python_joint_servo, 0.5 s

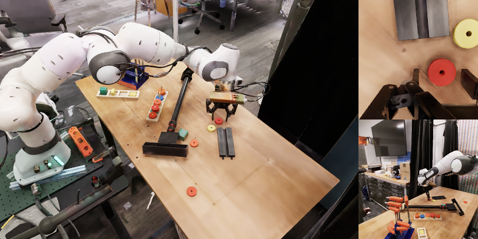R joints -22 55 6 -68 -17 116 -58, 692 -261 14, -14 -16 -98, -75 67 0, 53. Camera 82 -814 862, 39 56 -73, 82 -57 0
arm.servo_j([-0.377, 0.955, 0.105, -1.185, -0.290, 2.032, -1.007])
arm.gripper.move(0.053)

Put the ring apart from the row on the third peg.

arm.servo_j([-0.379, 0.945, 0.106, -1.204, -0.292, 2.042, -1.005])
arm.gripper.move(0.045)
